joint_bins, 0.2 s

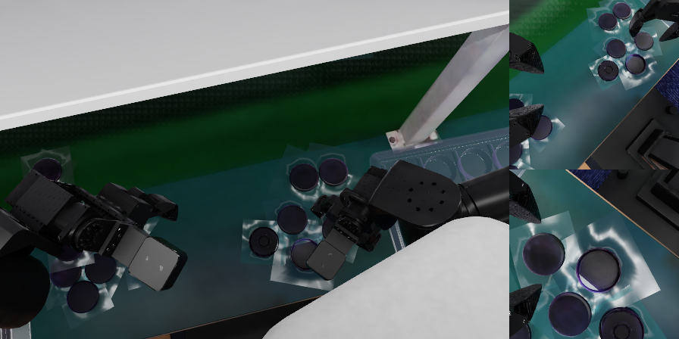R joints -65 -47 112 -130 22 51 62, 262 -133 28, 0 1 -100, 77 64 0, 79. L joints -39 77 -52 -140 -9 15 -74, 301 181 209, 0 -26 -97, -70 69 -19, 40. Camera 158 66 888, 29 -7 -95, -23 -97 0

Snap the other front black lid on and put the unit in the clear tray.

132 131 128 135 128 125 124 218 128 128 128 128 128 128 128 107
